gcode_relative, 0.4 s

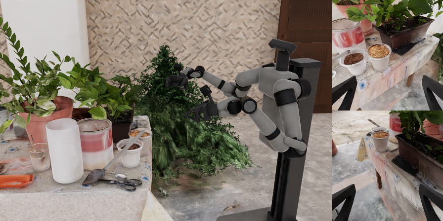R 461 -421 210, 65 72 -25, 74 -67 -1, 89. L 536 102 248, 65 -71 -26, -74 -67 0, 89. Base. Camera 1027 1412 764, -26 -90 -34, -96 27 0

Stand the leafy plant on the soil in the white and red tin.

M100 (base) 19.5 -5.1 0.9
